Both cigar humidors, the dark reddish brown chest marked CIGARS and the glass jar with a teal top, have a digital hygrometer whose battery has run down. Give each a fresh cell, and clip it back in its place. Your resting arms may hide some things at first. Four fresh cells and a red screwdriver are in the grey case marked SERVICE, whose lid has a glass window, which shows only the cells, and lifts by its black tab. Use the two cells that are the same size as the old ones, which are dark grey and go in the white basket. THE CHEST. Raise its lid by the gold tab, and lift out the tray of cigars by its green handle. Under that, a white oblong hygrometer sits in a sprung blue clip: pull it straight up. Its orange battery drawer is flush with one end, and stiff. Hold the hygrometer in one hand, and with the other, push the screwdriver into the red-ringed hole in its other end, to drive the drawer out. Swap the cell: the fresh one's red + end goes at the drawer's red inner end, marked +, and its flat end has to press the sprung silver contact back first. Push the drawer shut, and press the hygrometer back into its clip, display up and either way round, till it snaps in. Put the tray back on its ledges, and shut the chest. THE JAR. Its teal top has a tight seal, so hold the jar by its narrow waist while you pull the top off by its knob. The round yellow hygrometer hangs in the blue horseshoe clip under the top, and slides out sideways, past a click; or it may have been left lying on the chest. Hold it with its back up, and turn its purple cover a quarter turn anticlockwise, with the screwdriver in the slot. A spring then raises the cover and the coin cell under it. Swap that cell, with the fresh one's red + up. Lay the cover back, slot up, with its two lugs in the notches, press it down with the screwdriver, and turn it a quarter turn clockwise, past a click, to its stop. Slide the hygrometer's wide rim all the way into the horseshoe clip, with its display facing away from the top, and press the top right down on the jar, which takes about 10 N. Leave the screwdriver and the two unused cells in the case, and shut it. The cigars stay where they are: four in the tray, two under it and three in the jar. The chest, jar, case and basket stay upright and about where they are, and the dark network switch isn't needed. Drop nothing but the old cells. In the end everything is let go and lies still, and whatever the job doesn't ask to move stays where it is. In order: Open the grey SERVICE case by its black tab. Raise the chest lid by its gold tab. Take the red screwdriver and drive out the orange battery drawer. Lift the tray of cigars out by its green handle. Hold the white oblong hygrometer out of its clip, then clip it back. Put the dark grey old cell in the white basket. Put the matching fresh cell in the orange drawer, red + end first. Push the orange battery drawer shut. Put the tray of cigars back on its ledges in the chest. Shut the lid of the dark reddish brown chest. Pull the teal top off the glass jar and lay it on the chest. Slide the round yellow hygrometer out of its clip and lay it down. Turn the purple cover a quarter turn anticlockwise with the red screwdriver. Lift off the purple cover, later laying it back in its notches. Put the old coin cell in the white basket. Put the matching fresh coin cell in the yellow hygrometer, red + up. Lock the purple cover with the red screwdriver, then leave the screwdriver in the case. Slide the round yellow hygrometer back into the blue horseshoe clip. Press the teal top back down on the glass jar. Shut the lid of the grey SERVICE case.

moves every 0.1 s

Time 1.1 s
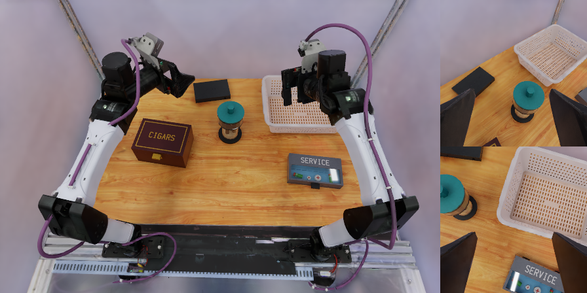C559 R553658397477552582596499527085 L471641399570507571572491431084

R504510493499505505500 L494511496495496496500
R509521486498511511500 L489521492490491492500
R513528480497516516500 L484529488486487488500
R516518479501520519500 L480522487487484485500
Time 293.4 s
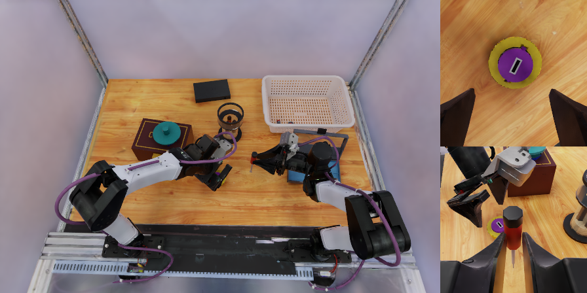C559 R523700359403500526526504597017 L489731355541586530571490430084

L511480511521513473500
L512480511521514473500
L512480510521514473500
L513480509522514473500
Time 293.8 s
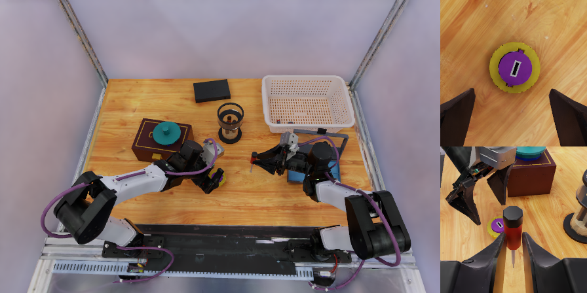C559 R523700359403500526526504597017 L488731355562570536560487421084

L513479508522514473500
L512480507523515473500
L511479507524515472500
L510480506523514473500
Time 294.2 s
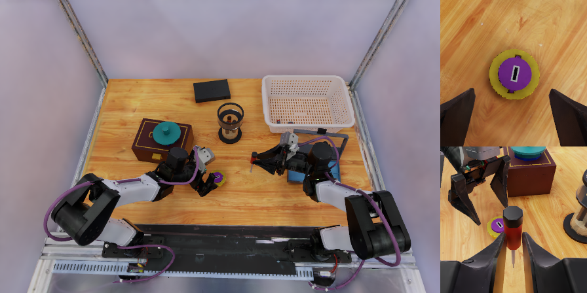C559 R523700359403500526526503597017 L488732356576553537550488415084

L509483504522514475500
L509481502519512480500
L508479502519511481500
L507478501519510482500
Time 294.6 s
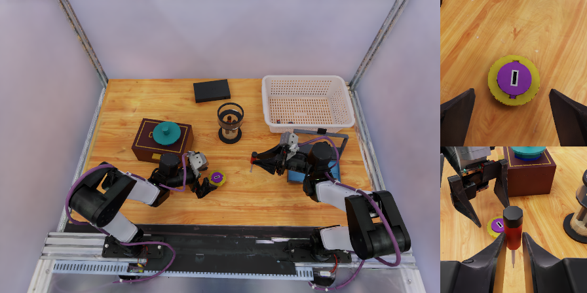C559 R523700359403500526526503597017 L489734356587534535540491409084

L503484500517509483500
L502485498513507487500
L503479499512505490500
L504475500511504492500
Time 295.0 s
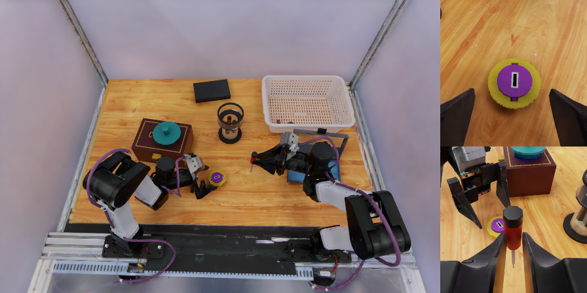C559 R523700359403500526526503597017 L490734357591525532535494406084

L502481499508503494500
L500485497505502495500
L499487497504502496500
L499490498503501497500
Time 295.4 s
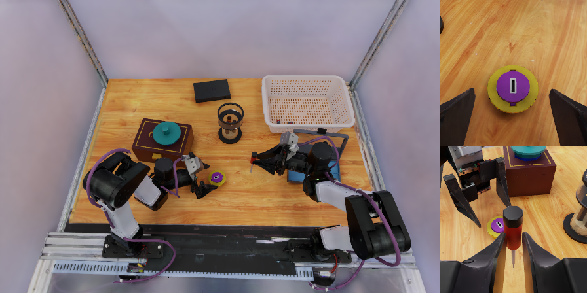C559 R523700359403500526526503597017 L490732356593521531533497406084

L499492500503500498500
L500494500
hold
hold
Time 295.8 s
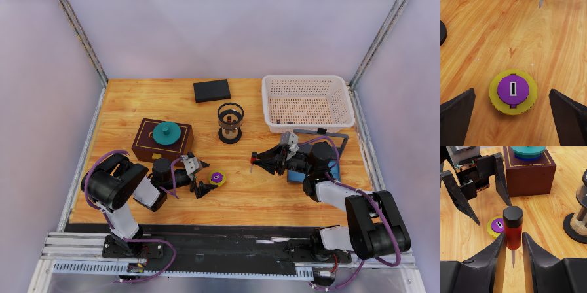C559 R523700359403500526526503597017 L490729356593518532532499405084

hold
L500502500
L500502500
L500502500
L500502500
L500502500
L500502500
L500502500
L500502500
L500502500
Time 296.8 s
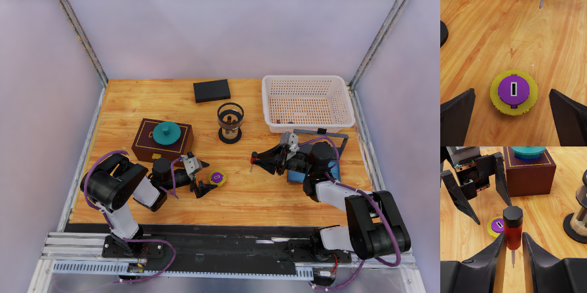C559 R523699359403500526526503597017 L490729356593518532533499406084

L499502500
L499502500
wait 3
L506505501500499500500
L510508503500498500500
L510509504
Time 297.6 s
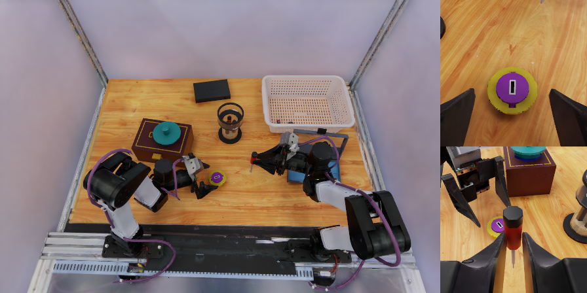C559 R523699359403500526526503597017 L491732355592521532534497406084

L511506506501498499500
L510500511504497497500
L511498512505497497500
L511495512505498497500
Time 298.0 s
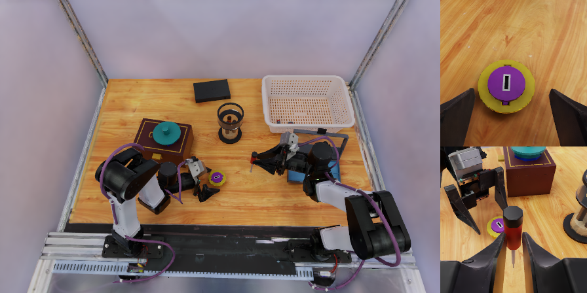C559 R523699359403500526526503597017 L492737355591523533535495407084

L510493513506498496500
L510494513506499496500
L510498512505499497500
L509497510505500497500
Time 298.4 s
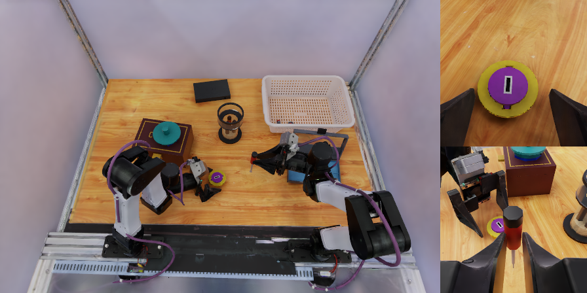C559 R523699359403500526526503597017 L493739356591523535536495407084

L508492510505500496500
L507490510505500496500
L507490509505500497500
L506491509505500497500
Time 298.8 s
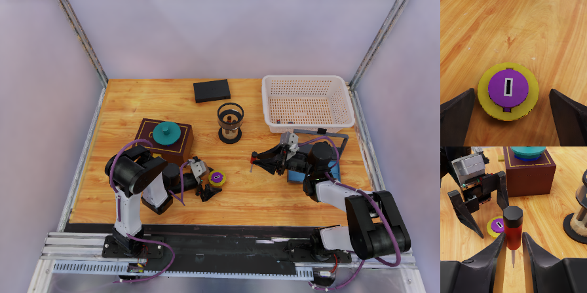C559 R523699359403500526526503597017 L494738356591522535537496407084

L506492509504500497500
L505493507504500498500
L503496504
L501498501
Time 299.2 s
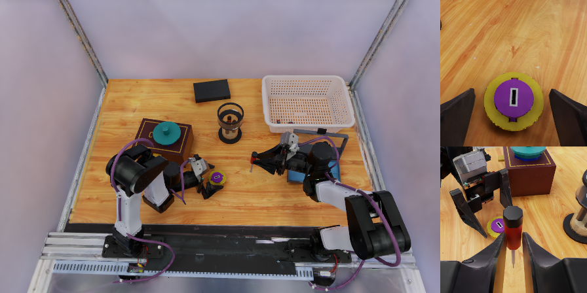C559 R523699359403500526526503597017 L495737358592519536537498407084

hold
hold
R485498500500492499490 L500500500500500500460
R469497500500484499490 L500500500500500500460
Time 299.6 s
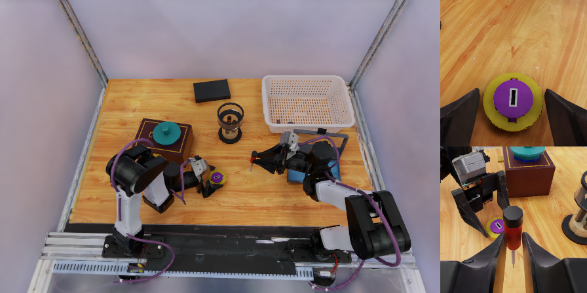C559 R522699359403500526526503597017 L495736358592519535536498407074

R470499499499485499490 L500500500500500500460
R464505494496481498490 L499503499499500501460
R463507490495479497490 L499505498498500501460
R468505492496481497490 L499505498498500501460
